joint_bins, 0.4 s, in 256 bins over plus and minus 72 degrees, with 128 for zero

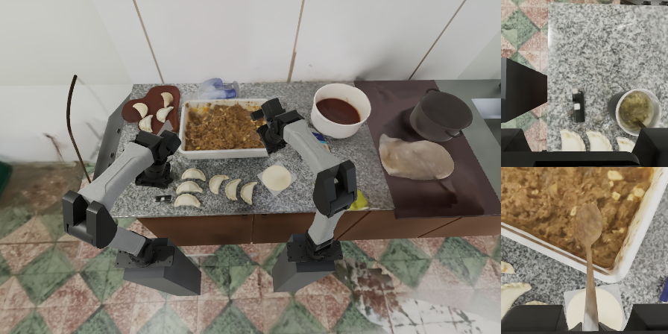R joints 23 99 89 -56 -1 -3, 340 -161 151, 35 17 -92, 44 -90 0, 16. L joints -25 84 73 -85 -21 -117, 227 229 146, 6 38 -92, 100 0 7, 37. Camera -199 -46 992, 49 -3 -87, -4 -100 2

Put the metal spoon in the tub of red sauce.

128 129 129 127 128 128 2 128 128 128 128 128 128 137
